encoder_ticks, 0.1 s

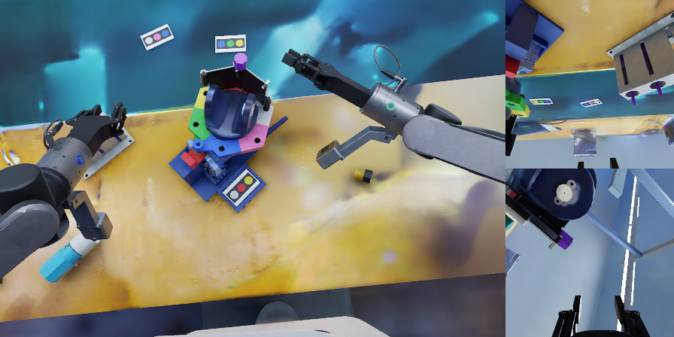R joints 70 60 -111 -95 -51 17 -44, 484 -78 264, 55 82 17, -58 23 78, 42. L joints -106 82 122 -130 71 -16 -44, 446 251 225, 76 -8 -65, 9 100 -2, 33. Camera 151 -13 854, 25 3 -97, -9 -99 -6
2843,2725,789,966,1466,2241,1552,42,842,2980,3441,566,2852,1867,1549,33

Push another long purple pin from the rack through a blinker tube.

2786,2699,819,1001,1519,2255,1475,43,855,2989,3452,560,2822,1901,1480,34
